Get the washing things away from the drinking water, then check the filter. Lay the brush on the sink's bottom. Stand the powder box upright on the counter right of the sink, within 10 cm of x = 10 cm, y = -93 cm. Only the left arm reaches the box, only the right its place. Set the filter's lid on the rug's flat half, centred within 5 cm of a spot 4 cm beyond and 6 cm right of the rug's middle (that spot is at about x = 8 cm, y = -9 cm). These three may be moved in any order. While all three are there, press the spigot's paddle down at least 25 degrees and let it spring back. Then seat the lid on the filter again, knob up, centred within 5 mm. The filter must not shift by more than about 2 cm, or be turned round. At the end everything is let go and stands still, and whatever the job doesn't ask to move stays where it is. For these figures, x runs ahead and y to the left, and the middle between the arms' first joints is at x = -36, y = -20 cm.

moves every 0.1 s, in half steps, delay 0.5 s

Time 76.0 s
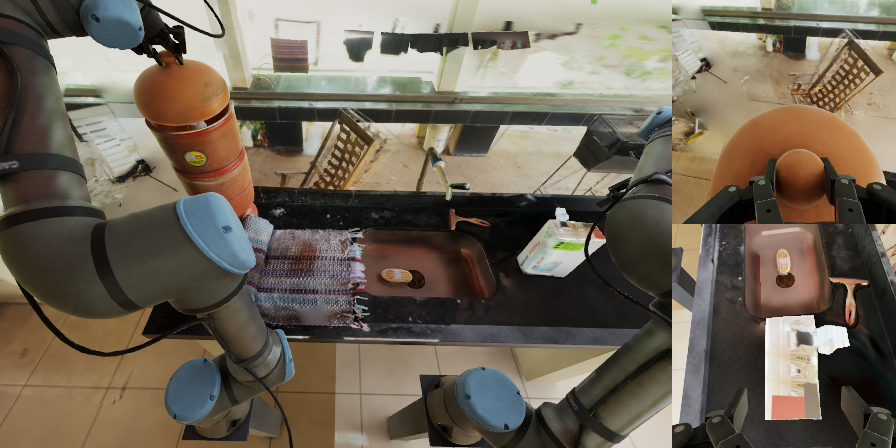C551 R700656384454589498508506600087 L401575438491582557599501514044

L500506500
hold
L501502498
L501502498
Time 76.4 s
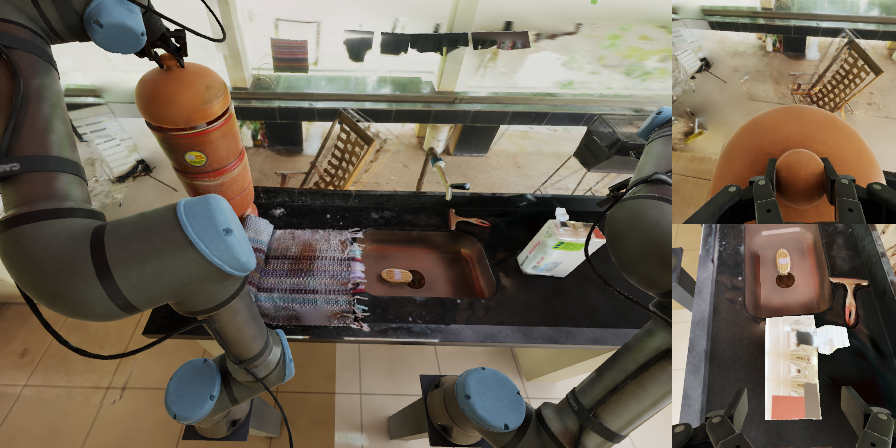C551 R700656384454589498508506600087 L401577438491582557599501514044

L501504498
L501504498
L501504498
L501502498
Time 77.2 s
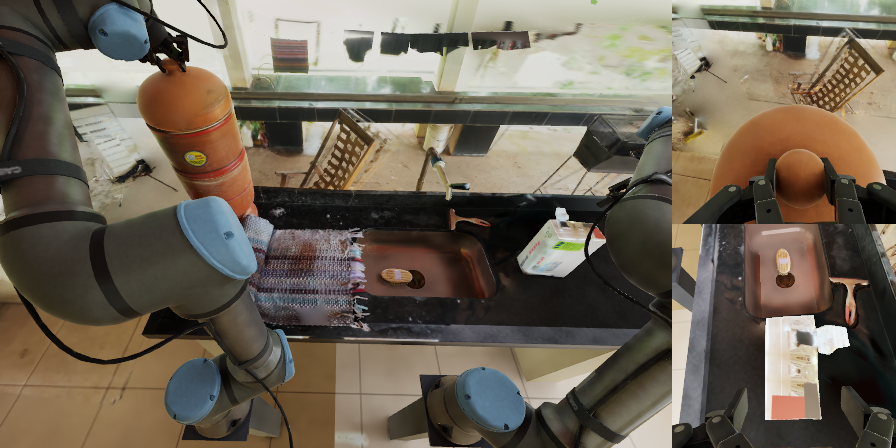C551 R700656384454589498508506600087 L401579438491582557599501514044

L501504498
L501504498
L500504500
L501504498
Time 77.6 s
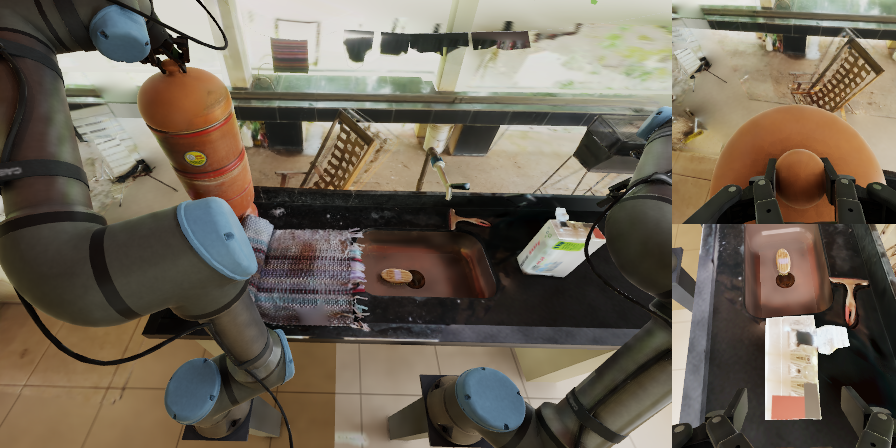C551 R700656384454589498508506600087 L401580438491582557599501514044

L501504498
L501504498
hold
hold
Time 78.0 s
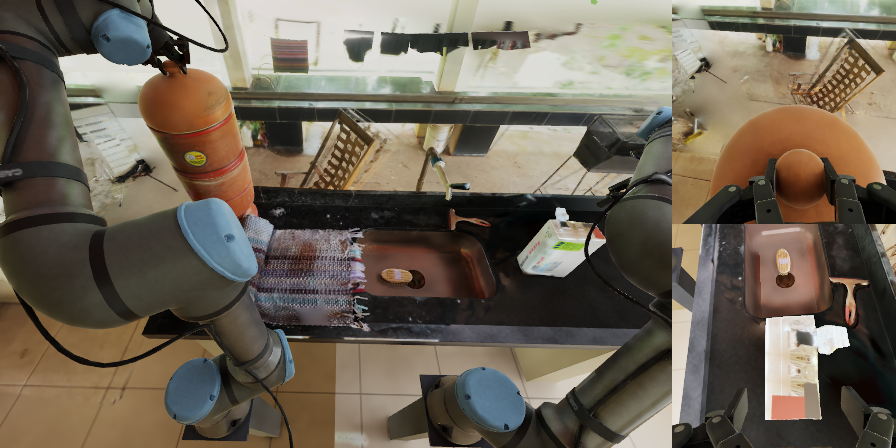C551 R700656384454589498508506600087 L401580438491581557599501514044

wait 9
L500504500501500498526
L500502500501500498526
L500502500499500497526
L498502499498500499521
L499492496500500500510
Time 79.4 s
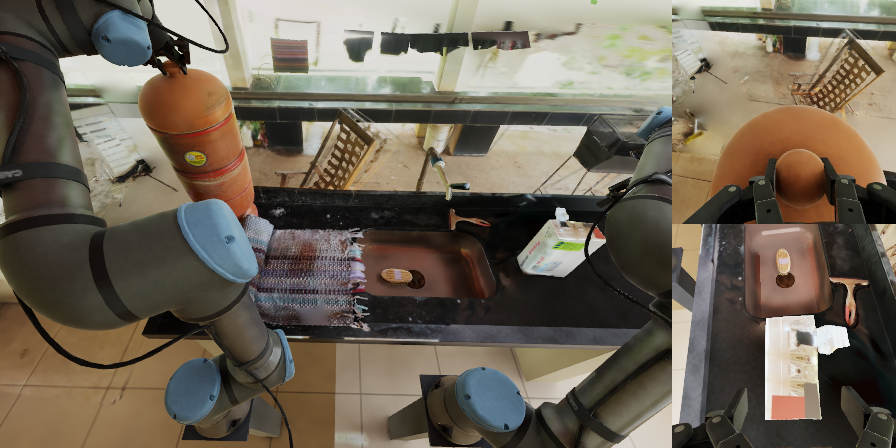C551 R700656384454589498508506600087 L401580438491581557599501514044

L501484492
L501472490500500500506
L502470488
L502470488500500500506
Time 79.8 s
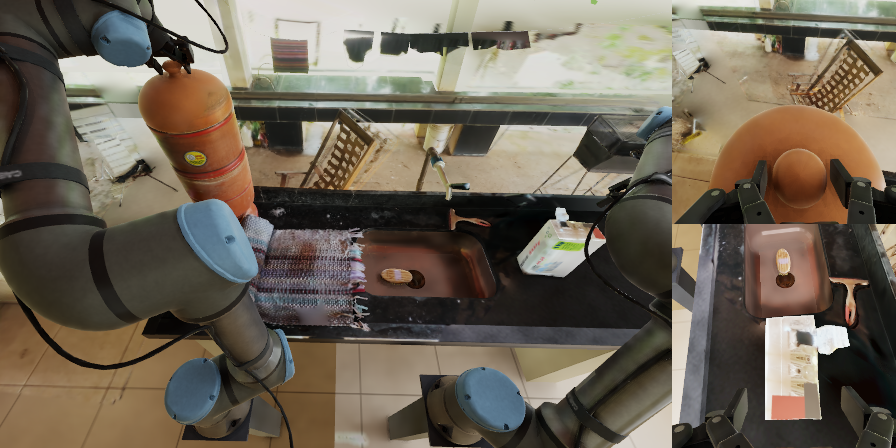C551 R700656384454589498508506600087 L402581438492581557599500514066

L500474487
L502474488500500500506
L503470486
L503470486500500500506
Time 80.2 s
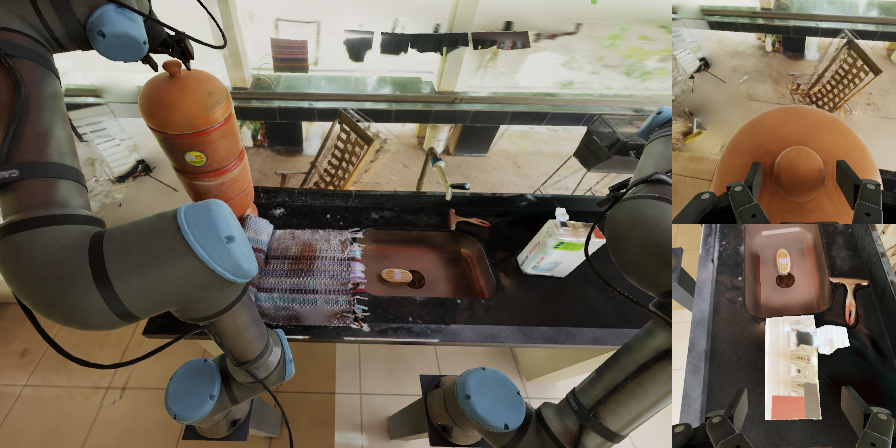C551 R700656384454589498508506600087 L402577436491582557599500514076

L502474488
L502474488500500500506
L501476490
L500484494
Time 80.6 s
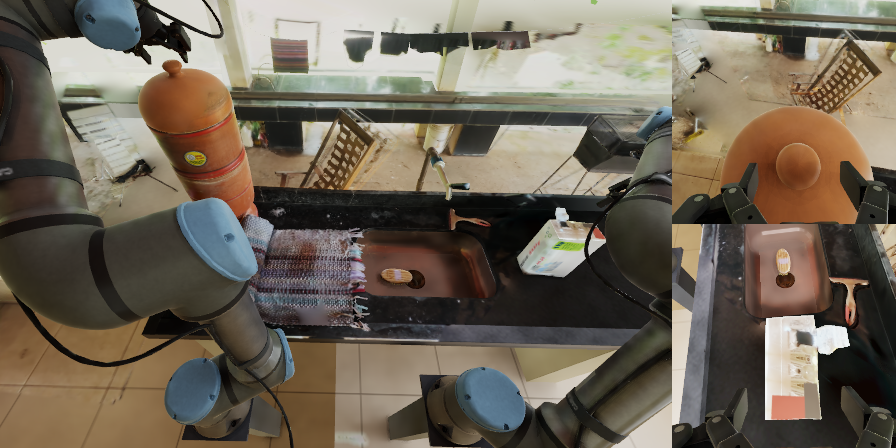C551 R700656384454589498508506600087 L402572434491582557599500515082

L499492497
hold
hold
hold
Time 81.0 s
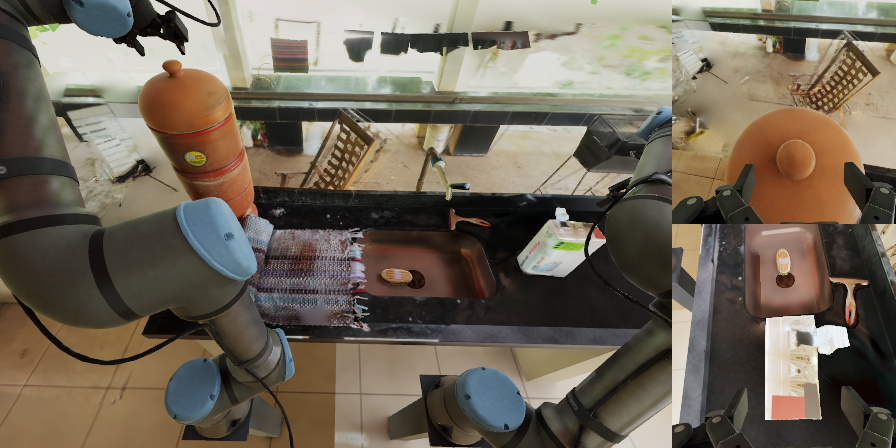C551 R700656384454589498508506600087 L403568432491582557599501515086

hold
hold
hold
hold
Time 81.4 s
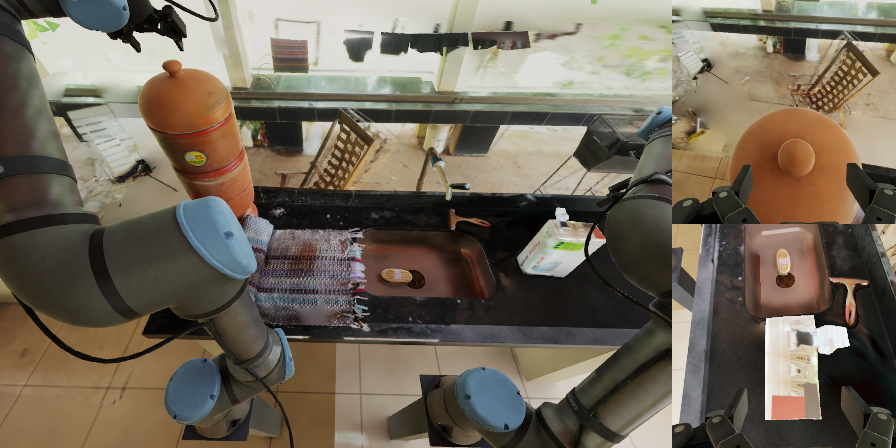C551 R700656384454589498508506600087 L402567431491582557599501515088

hold
hold
hold
hold
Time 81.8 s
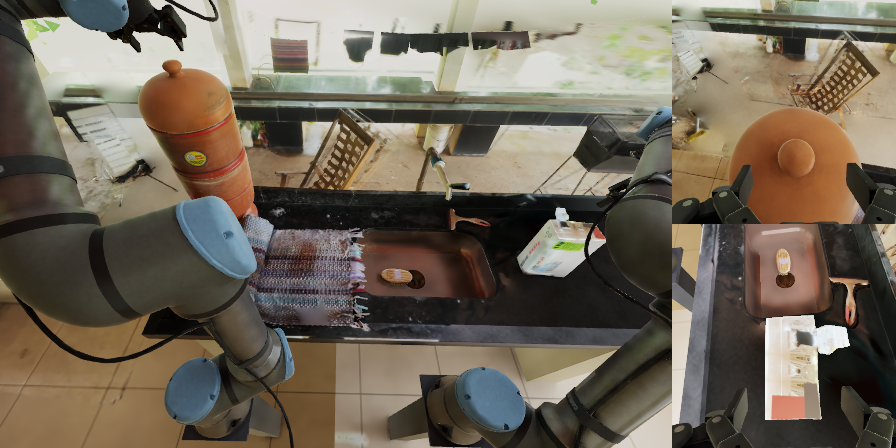C551 R700656384454589498508506600087 L402567432491582557599501515088

hold
hold
hold
hold
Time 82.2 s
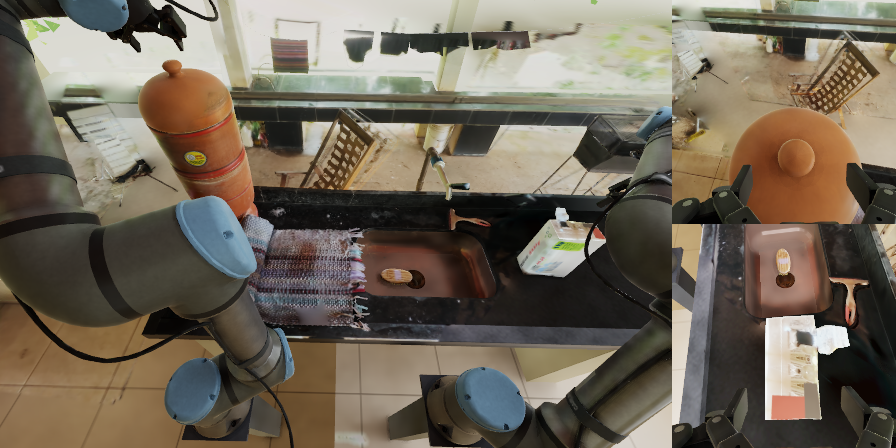C551 R700656384454589498508506600087 L402567432491582557599501515088

done
